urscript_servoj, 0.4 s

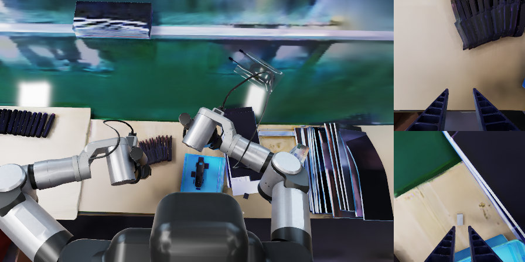R joints -65 -22 60 -74 -46 86 1, 421 -63 42, 21 -12 -97, -49 -87 0, 20. L joints -59 66 -68 -125 65 78 14, 283 187 96, 8 0 -100, 0 -100 0, 37. Camera 76 -20 1268, 30 0 -95, 1 -100 0
servoj([-1.1370, -0.3827, 1.0454, -1.2889, -0.8107, 1.4978, 0.0232]) # right
rq_move(206) # right
servoj([-1.0340, 1.1533, -1.1942, -2.1755, 1.1382, 1.3658, 0.2524]) # left
rq_move(163) # left

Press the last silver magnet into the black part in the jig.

servoj([-1.1221, -0.3557, 1.0620, -1.2277, -0.7930, 1.4452, 0.0059]) # right
rq_move(207) # right
rq_move(162) # left
